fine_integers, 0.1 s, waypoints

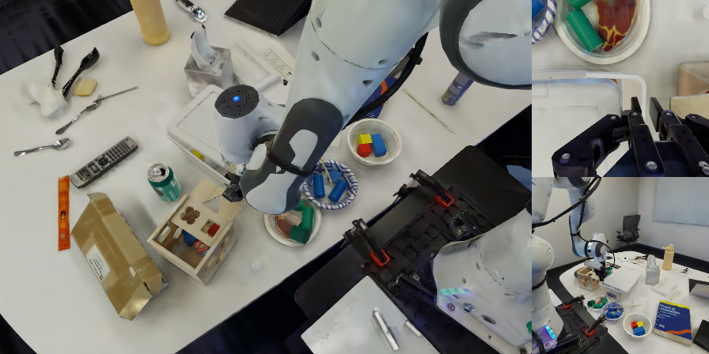R 447 215 126, -1 0 -100, -22 98 0, 16. Camera 151 400 896, 35 -28 -89, -63 -78 0
44679,21547,12578,3420,-31159,0,1609

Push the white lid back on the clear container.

44885,21760,11747,3542,-31194,60,1618
